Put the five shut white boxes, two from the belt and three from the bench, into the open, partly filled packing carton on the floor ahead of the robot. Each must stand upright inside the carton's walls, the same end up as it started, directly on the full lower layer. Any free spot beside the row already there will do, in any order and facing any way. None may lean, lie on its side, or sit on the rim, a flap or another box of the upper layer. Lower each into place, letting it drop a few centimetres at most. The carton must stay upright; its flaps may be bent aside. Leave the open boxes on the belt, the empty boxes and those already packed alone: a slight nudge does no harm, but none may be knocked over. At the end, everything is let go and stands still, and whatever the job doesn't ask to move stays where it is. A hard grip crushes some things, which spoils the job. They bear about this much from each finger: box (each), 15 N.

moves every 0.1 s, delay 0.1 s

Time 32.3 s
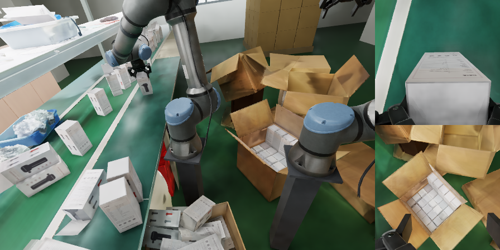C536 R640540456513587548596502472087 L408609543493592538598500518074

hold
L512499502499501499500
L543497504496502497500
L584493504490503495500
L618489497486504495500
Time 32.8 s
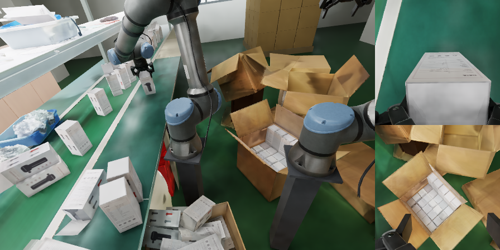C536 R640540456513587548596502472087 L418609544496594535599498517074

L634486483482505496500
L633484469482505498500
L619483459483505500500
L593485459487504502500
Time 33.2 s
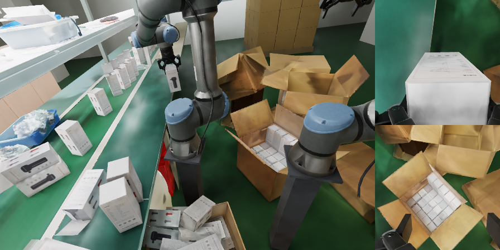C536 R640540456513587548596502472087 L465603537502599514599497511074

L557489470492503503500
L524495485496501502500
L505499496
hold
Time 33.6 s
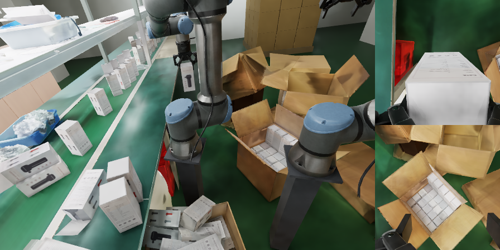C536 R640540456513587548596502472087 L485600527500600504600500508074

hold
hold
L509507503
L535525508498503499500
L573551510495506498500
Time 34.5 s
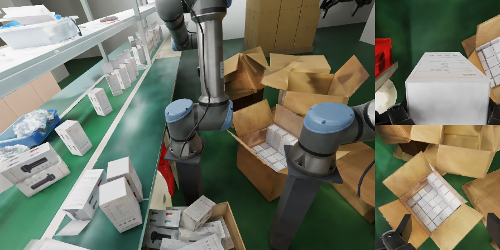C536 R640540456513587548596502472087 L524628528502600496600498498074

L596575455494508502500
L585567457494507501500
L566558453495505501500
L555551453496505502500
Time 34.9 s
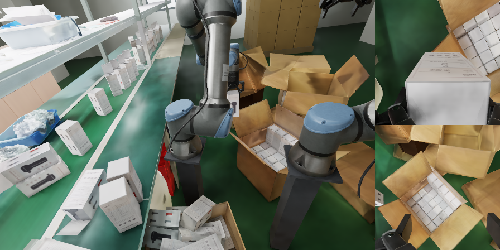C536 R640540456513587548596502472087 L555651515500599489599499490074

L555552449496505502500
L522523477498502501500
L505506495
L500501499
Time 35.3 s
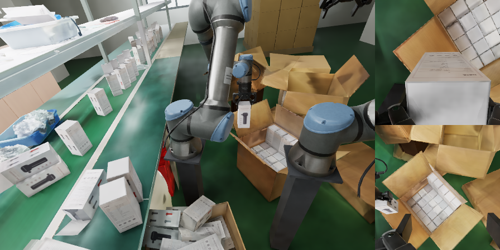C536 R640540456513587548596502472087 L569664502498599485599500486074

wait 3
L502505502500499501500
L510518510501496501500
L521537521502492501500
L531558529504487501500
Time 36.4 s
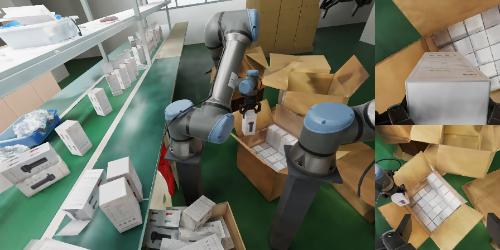C536 R640540456513587548596502472087 L585697515498600491599502510074

L530612504506480501500
L523606496505481500500
L516593490504484499500
L510572488503487499500
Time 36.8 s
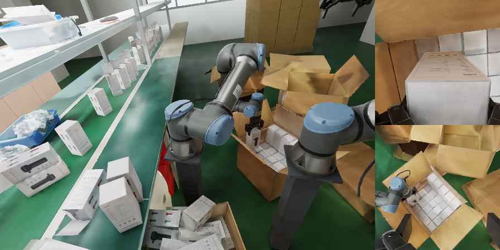C536 R640540456513587548596502472087 L595737517499600498594501534074

L505545491502492500500
L502520496501497500500
L501505500
hold
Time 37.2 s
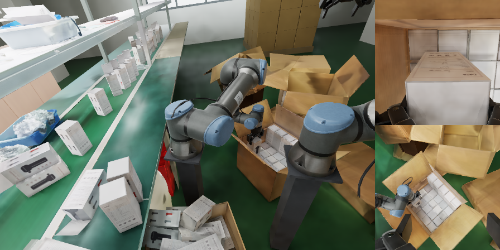C536 R640540456513587548596502472087 L597752514500600500590500543074

hold
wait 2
L503505499
L506511499
L507512499499499500500
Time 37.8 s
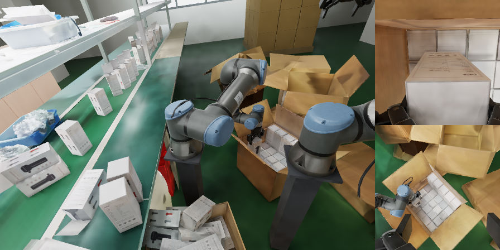C536 R640540456513587548596502472087 L598753514500600500590500543074

L503512500
L501511500
L500510500
L500506500
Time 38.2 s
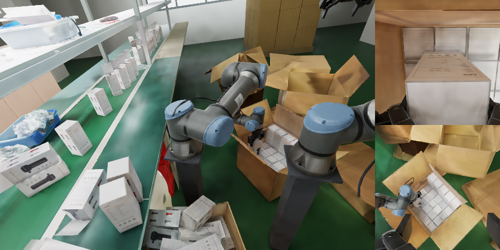C536 R640540456513587548596502472087 L599758514500600499590500543074

L500502500500500500507
L500500500500500500507
L500493501500500500507
L500487500
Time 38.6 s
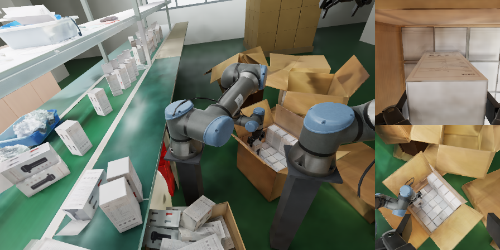C536 R640540456513587548596502472087 L599758514500600499590500543081

L500482500
L500482501
L500482501
L501484501
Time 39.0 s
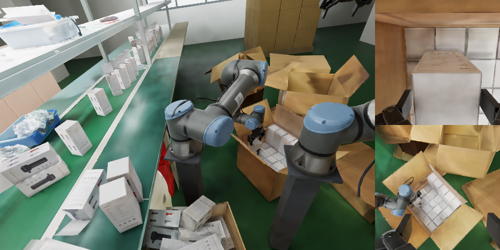C536 R640540456513587548596502472087 L599753514500600499590501543081

L501485501501500500507
L500486501501500500507
L500490501500500500506
L501494501
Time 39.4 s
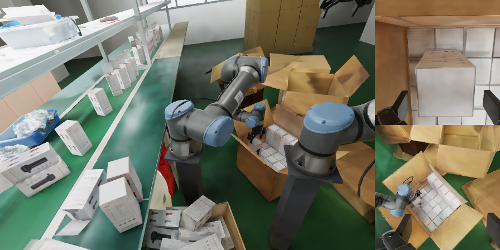C536 R640540456513587548596502472087 L599748514500600500590500543087

L501498501
L500498502
L500498502
L500498502
hold
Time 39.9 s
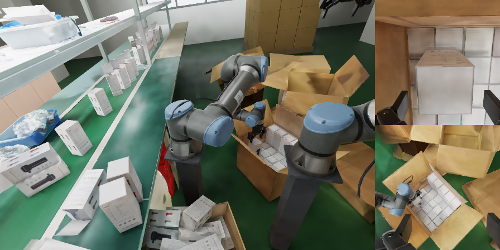C536 R640540456513587548596502472087 L599748514500600499590501543088

hold
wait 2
L494494504500499500500
L478477517498496500500
L453452532496492499500
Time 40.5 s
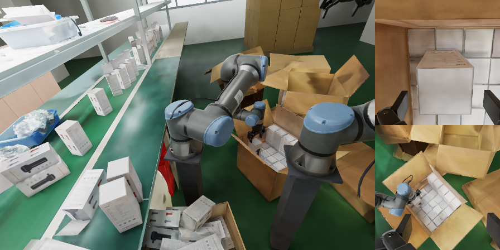C536 R640540456513587548596502472087 L597746515500600499590501544088

L428428543494488498500
L406412542493485496500
L390402532492483495500
L381400516491482493500
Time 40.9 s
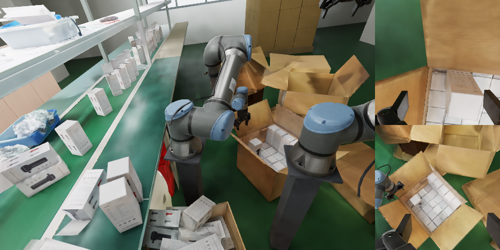C536 R640540456513587548596502472087 L570720529504600491582502557088

L423436504494488496500
L427440493495488495500
L424439480495487494500
L405423468495482492500
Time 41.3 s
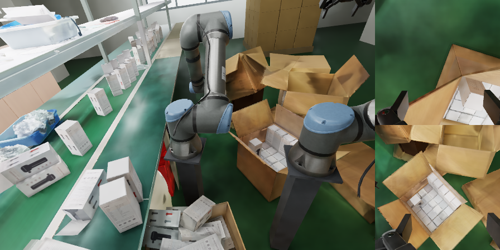C536 R640540456513587548596502472087 L538693529513598484571502571088

L427439464496485493500
L448456466497488495500
L470474477499493496500
L488489489500497498500
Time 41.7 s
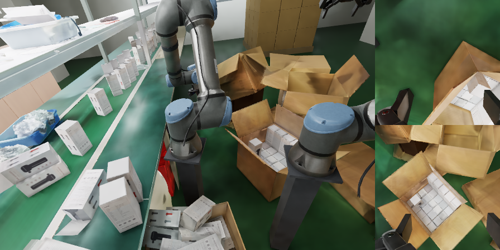C536 R640540456513587548596502472087 L512671517524596483557501582088

L498498498
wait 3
L496498501500499501500
L483490504500497501500
L463478507501493502500
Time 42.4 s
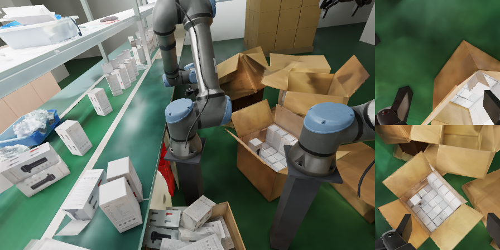C536 R640540456513587548596502472087 L509669516525595484555500583088

L443466508503490502500
L427456504504487504500
L413448497504484504500
L403442487503482505500
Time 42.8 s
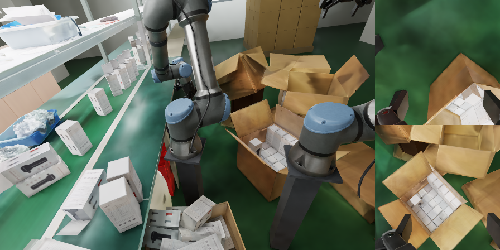C536 R640540456513587548596502472087 L488656518524597490543499590088

L397438474503480506500
L398436459503479507500
L402435445502478508500
L412437432501477508500
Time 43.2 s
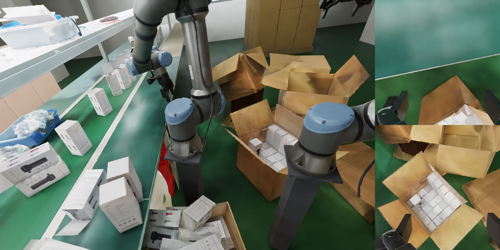C536 R640540456513587548596502472087 L451634507517598499519497598088

L424440422500477508500
L438445416500477508500
L453451415499478508500
L468458417498478507500
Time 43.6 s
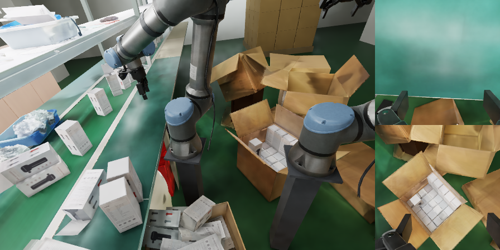C536 R640540456513587548596502472087 L424612479507600503490498600088

L481464423497480506500
L491470431497482505500
L498477442497485505500
L502483453498487504500
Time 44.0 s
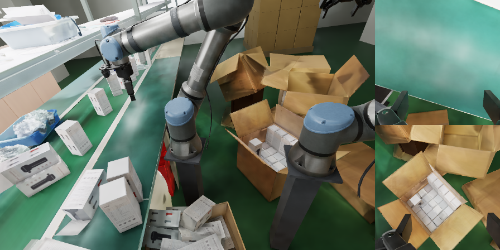C536 R640540456513587548596502472087 L418599451498600500466499594088

L504488466498490502500
L504493480499494501500
L502498491
L500500498
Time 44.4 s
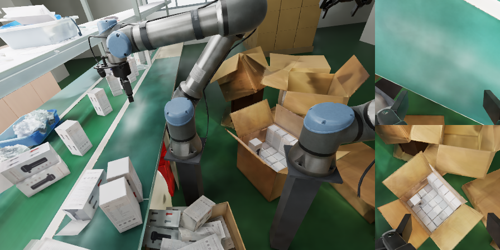C536 R640540456513587548596502472087 L419595440496600498456500590088

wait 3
L499501498
L495501492500496500500
L490501483500492500500
L485502473500487499500
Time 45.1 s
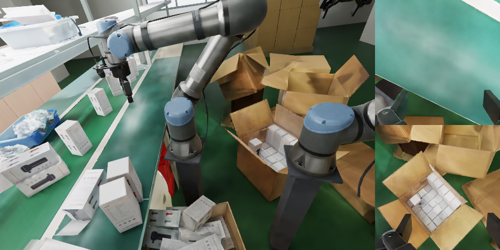C536 R640540456513587548596502472087 L418595438495600498453500588088

L482503464500484499500
L480504455500480499500
L480503447500477500500
L483505439501475499500
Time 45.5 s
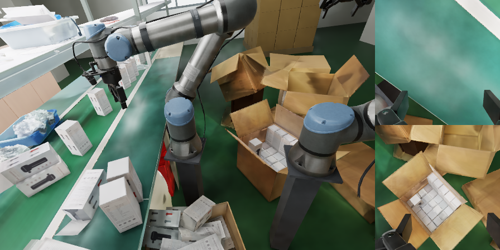C536 R640540456513587548596502472087 L411596424497600497435500576088

L487505433501473499500
L493505429501472499500
L500505427501470500500
L507505425501470500500
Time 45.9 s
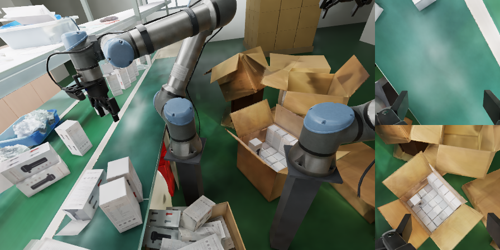C536 R640540456513587548596502472087 L407597400499600497413500550088

L514506426501470500500
L520506429501471499500
L526505433501472500500
L530505439501473500500
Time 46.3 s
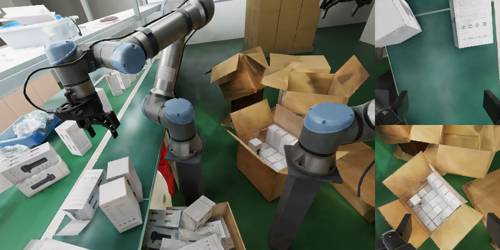C536 R640540456513587548596502472087 L413599373500600498401500514088

L532504446501476500500
L533505454501478500500
L531503462501481500500
L527502470500484500500
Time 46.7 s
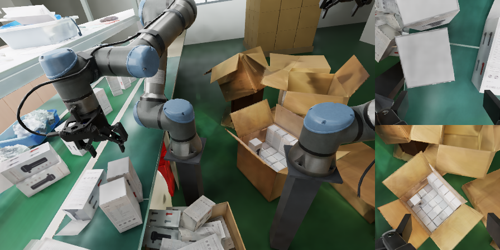C536 R640540456513587548596502472087 L424601354500600500401500484088

L521502478500489500500
L513501486500493500500
L506501494
hold
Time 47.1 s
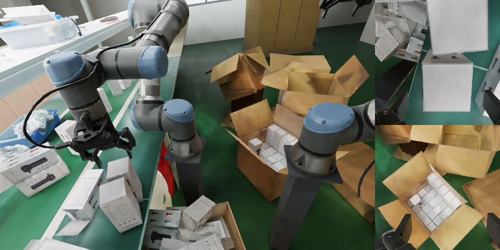C536 R640540456513587548596502472087 L431602347500600500404500471088

hold
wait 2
L499506500
L497512501500501501500
L496517501
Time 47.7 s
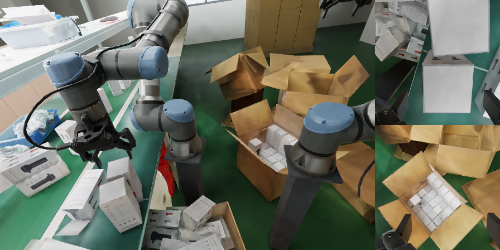C536 R640540456513587548596502472087 L431603346500600500405500470088

L497511502
L499511501
L500511501
L500514500
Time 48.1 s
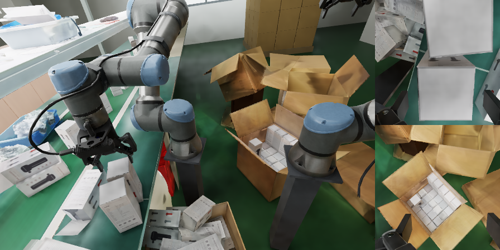C536 R640540456513587548596502472087 L431607347499600500404499471088

L500513500
L500512500
L500511501
L500507501
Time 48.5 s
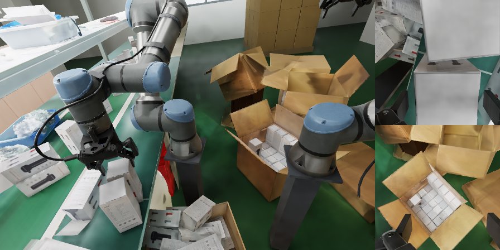C536 R640540456513587548596502472087 L431611347499600500404499471088

L500505501500501500488
L499503500500501500488
L499506500500501500489
L500507500
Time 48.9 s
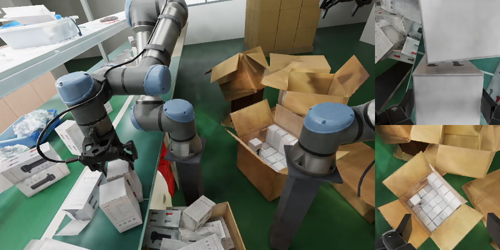C536 R640540456513587548596502472087 L431613347499600500404499471076

L500508501
L500506501
L500506501
L500505501
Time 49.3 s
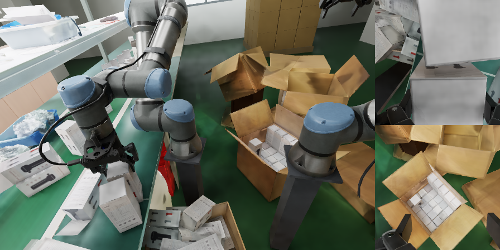C536 R640540456513587548596502472087 L431615347499600500404499472076

L500504501
L500502500500500500493
L500502500500500500493
L500501500500500500494
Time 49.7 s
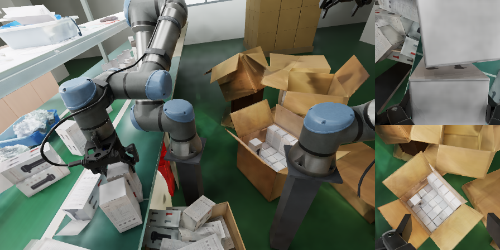C536 R640540456513587548596502472087 L431616347499600500404499472073

hold
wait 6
L500495501
L500489501
L500487500
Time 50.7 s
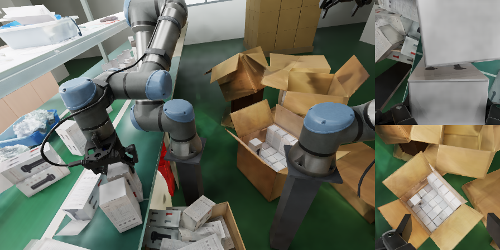C536 R640540456513587548596502472087 L431616347499600500404499472070

L500492499
L500497499
L500498499
L499498499
